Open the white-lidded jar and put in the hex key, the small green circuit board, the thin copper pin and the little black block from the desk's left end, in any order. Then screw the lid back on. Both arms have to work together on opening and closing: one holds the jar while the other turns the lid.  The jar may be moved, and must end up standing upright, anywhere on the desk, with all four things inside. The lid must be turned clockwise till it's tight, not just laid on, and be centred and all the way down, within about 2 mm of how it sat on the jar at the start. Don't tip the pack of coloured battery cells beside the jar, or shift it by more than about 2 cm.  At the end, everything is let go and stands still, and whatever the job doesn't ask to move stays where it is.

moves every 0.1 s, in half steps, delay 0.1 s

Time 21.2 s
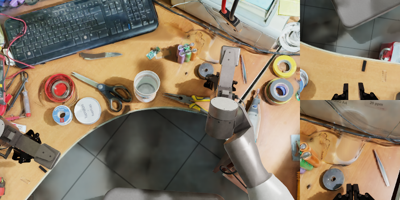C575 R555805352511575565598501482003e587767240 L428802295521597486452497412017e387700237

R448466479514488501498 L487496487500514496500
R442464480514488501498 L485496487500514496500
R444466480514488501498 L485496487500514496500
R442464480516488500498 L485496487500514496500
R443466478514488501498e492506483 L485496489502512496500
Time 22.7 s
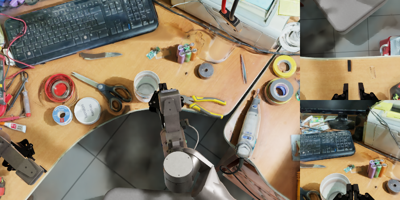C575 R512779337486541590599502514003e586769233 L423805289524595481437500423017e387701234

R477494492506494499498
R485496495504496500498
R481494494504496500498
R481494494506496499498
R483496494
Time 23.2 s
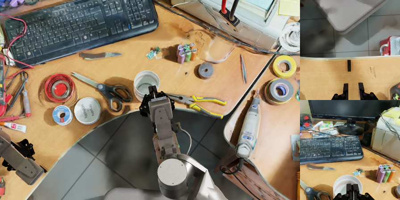C575 R506777335482535592598501519003e586769234 L423805289524595481436500423017e387701234

R485498495502498500498
R485496495504498500498
R487496495504496500498
R485498495
R492498499
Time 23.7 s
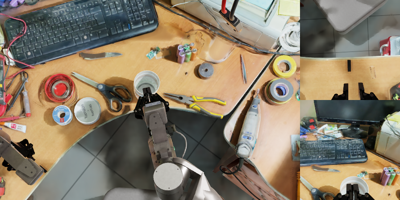C575 R502776334479532592598500522003e585769234 L423805289524595481436500423017e387701234

R496498500
hold
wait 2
R496502519510500501498
R492502537519500504498
R489508547522500504498
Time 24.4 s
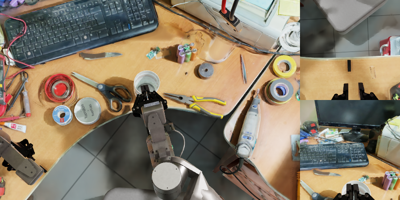C575 R501775336479527594598501522003e584769235 L423805289524595481436500423017e387701234

R487508554524500504498
R489510547520500502498
R492506541518500502498
R494524521510500501498
R498548504
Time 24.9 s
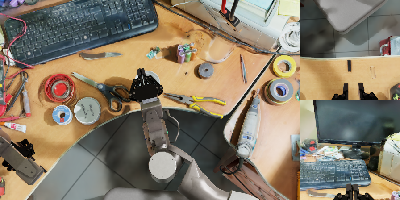C575 R499777347478508597598500522003e582768241 L423805289524595481436500423017e387701234

R497552494
R499550494
R499538492
R501530492
R499516494500498500514
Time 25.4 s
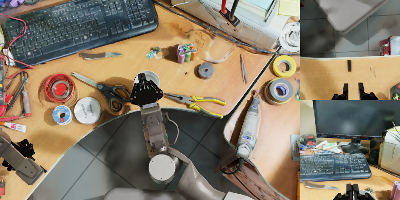C575 R499787347479507597598500521003e580768240 L423805289524595481436500423017e387701234

R498506496500498500510
R500502498500500500506
hold
hold
hold
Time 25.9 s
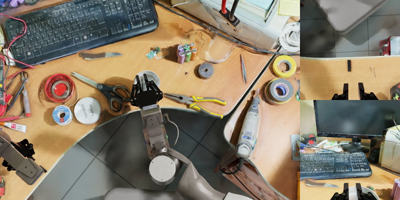C575 R499788347478507597598500522012e580768240 L423805289524595481436500423017e387701235

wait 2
R499484494 L517522490495502492500
R501466490 L536546482488502485500
R501470492 L522536482489502491500
R512492477488500497540 L509532489494502499500e505510526
R522508460477500494540 L514536497496502496500e507516527
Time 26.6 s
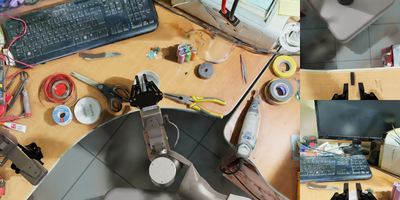C575 R499784344478510597598500522019e582768239 L428811287530592476436501423017e388700242

R527504445472500497540 L509532493
R528506439467500495526 L501520490
R525502447473500495514 L497510492
R522500456478500496505 L497506492
R512524479488500497500 L497506490
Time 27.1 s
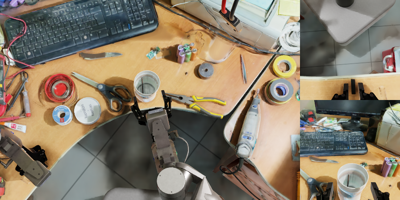C575 R505787331479535591597500522069e588769232 L430816286532591474435501424017e389702245

R504540498 L497508490
R502550502 L495506488
R502534502 L495506488
R500526502 L497506490
R500522502 L497506490
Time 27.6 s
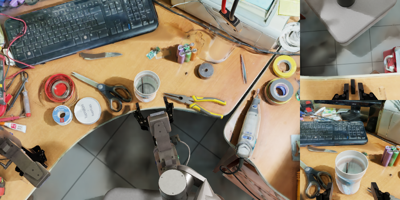C575 R506795330480538590597500522069e589769230 L430816286532591475435502424016e389702244

R500522500 L495506490
R500518500 L495506490
R498516500 L497506490
R498514502 L497506490
R498514502 L495506490
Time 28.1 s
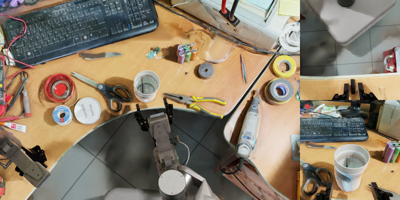C575 R506800330480538590597500522069e589769230 L430816286532591475435502424016e389702244

R500514502 L495506490
R500508500 L497506490
L497506490
L495506490
L495506490
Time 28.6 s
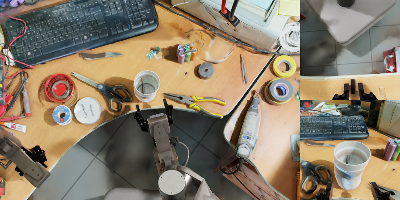C575 R506802330480538590597500522069e588769230 L430816286532591475435502424016e389702244

L497506490
L497506490
L497506490
L497506490
L495506490
L495506490
L497506490
L497506490
L495506490
L495506490
R494510521 L495508488498500502484
R488520543 L495508486498500502484
R491520549 L499504492500498502494
R492516545 L497502494500500502495
R494514541 L500498498498500500495
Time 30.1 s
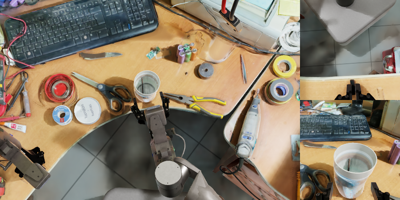C575 R503806337479538590597500523069e584769234 L429816285532591475435501424006e389702244

R496512541 L500492502
R499506526500502500460 L501468512500498502495
R501502510500502500460 L502448520
R502500504500502500460 L511452545504490500495
R502500502500502500460 L513468565502482500495
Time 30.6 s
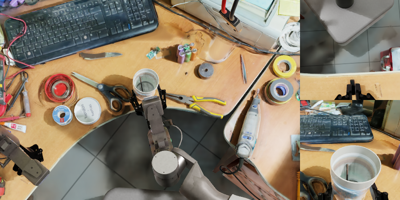C575 R502808343479538590597500522064e581769238 L430810287532591474437500422006e388701243

R502500502500500500460 L509478565502484502495
R506482503 L511480565502484504495
R508464503502500496490 L517480567500480504495
R509452505504500496490 L519480570502480502495
R517468508505498489490e522492516 L527482566502480502495
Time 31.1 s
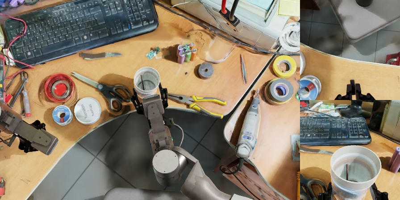C575 R503804343480538590597498522064e582768238 L434805303535592480452500412006e390701250

R529484511506498481490e526490519 L534482563500480502495
R531492511508496477490 L542482560502480502495
R529490509508496479490 L546482556502480504495e513506529
R531492509508496477490 L555482549500480502495
R531494509508496477490 L563484542500482500495
